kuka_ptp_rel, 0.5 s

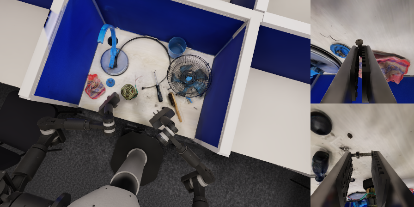R joints 128 -92 34 84 31 -83 6, 481 -57 72, 20 36 -91, -82 57 4, 21. L joints 47 80 -14 -93 -14 106 47, 491 262 68, 41 33 -85, -84 49 -21, 4. Camera 435 -57 1228, 9 2 -100, 28 -96 0

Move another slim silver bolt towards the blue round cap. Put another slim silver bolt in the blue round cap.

R: PTP_REL {A1 2.99, A2 -5.96, A3 -8.60, A4 -10.88, A5 11.45, A6 8.21, A7 -25.16}
R: GRIP(0.0)
L: PTP_REL {A1 -10.72, A2 11.44, A3 -3.35, A4 37.39, A5 -12.78, A6 -3.93, A7 2.48}
L: GRIP(0.0)
